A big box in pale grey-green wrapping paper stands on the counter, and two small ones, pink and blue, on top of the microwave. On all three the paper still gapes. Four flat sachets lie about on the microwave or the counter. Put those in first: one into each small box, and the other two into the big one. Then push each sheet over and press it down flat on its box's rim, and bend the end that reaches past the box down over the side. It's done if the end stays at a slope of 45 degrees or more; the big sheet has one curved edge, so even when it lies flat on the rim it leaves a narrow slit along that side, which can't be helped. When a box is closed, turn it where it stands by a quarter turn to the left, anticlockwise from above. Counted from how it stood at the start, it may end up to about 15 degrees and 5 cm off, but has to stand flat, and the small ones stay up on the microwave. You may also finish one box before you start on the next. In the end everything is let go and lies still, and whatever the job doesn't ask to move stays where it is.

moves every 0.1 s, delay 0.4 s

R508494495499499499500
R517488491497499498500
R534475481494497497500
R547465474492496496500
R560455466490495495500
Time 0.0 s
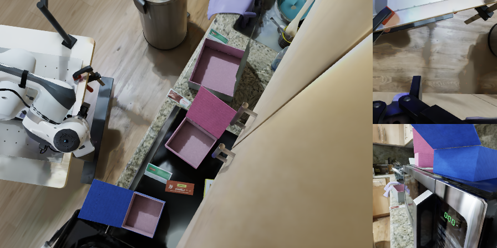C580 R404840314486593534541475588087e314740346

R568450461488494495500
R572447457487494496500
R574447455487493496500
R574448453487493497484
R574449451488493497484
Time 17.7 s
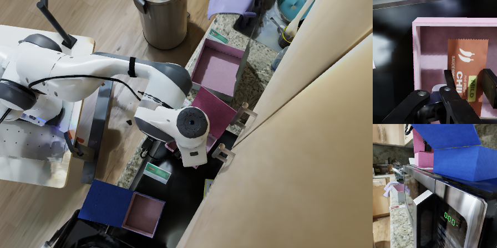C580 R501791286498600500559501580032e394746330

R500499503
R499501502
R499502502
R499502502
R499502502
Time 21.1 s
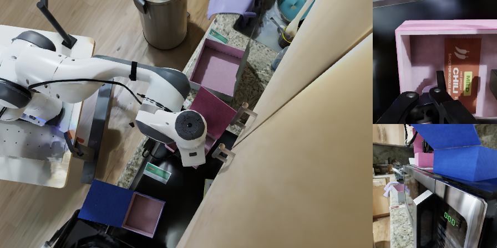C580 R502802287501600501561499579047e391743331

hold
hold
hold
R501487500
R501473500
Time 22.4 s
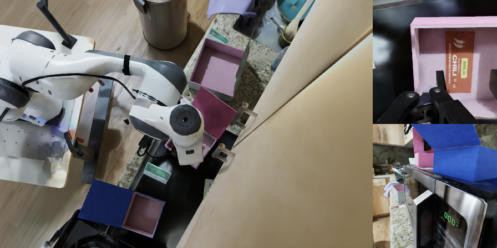C580 R500788286502600499561500579047e390743331

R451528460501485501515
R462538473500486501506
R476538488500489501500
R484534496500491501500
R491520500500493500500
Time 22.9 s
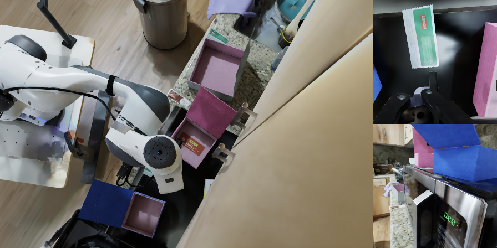C580 R484787267501600500553500585062e383740328

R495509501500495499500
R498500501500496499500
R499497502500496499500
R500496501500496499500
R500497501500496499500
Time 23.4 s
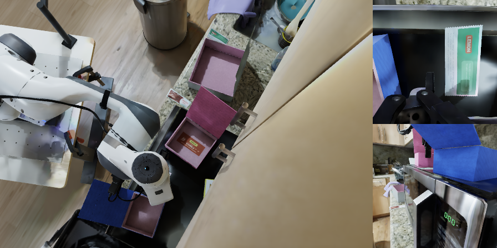C580 R476799262499600500546501589065e377738328

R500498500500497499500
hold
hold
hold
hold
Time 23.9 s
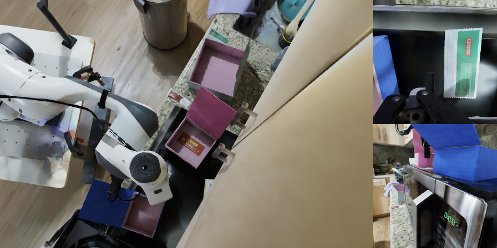C580 R475799262500600500544500590065e376737328

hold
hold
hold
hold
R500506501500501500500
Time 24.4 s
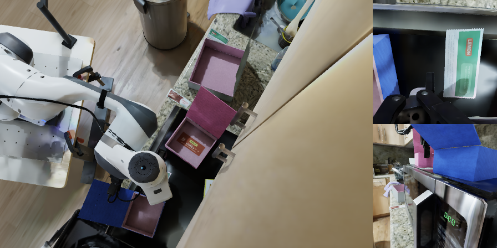C580 R475799262500600500543500590065e375737328

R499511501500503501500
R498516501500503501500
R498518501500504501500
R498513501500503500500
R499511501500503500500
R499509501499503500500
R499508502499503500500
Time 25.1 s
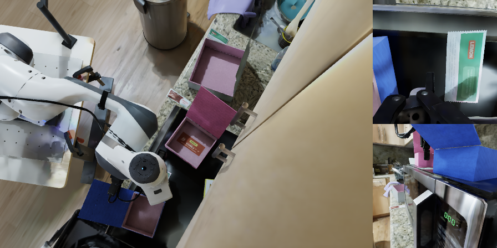C580 R475802262500600500543500590065e375737328

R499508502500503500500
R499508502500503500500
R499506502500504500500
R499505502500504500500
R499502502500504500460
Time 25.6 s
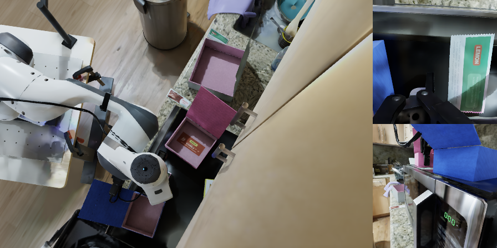C580 R475806262500600500543500590065e375737328

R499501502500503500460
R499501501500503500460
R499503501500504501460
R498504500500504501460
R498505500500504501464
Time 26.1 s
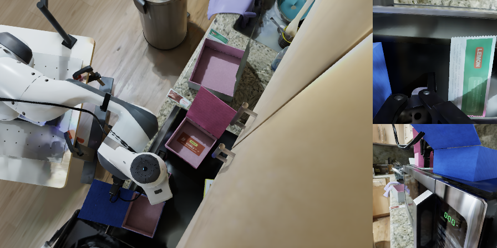C580 R475807262500600500543500590057e375737329

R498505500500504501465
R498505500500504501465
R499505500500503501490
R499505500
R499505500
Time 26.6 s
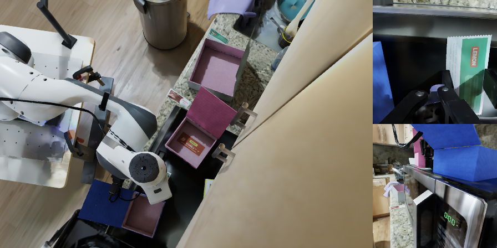C580 R475807262501600500543500590035e374737329

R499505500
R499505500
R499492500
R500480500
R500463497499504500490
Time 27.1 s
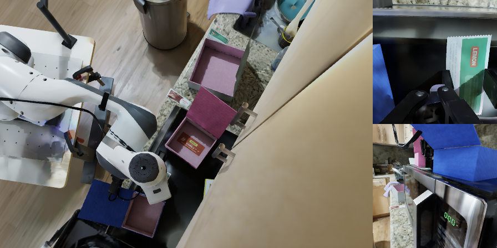C580 R475807262501600500545500589035e374737329

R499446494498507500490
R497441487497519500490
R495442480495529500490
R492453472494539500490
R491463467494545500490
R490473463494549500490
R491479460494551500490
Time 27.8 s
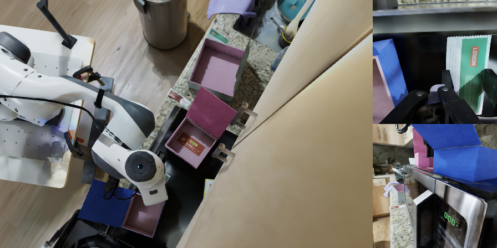C580 R474796260502600497554502584035e374737329

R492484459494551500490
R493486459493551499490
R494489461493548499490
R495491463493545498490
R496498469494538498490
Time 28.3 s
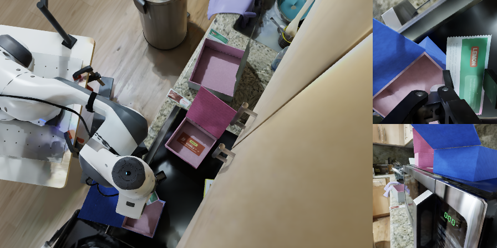C580 R469785248500599489592504540035e375737327

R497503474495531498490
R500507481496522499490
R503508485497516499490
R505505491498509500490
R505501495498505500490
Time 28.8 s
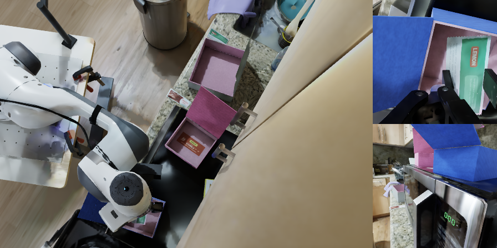C580 R464784234495598482599502484035e379739324

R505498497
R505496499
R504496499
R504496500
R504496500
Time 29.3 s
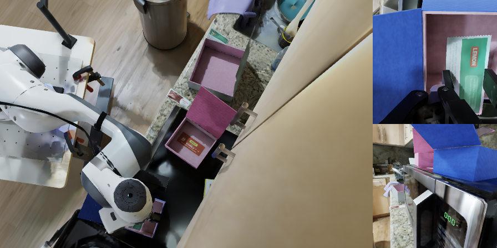C580 R463787230493598481595501467035e381740323

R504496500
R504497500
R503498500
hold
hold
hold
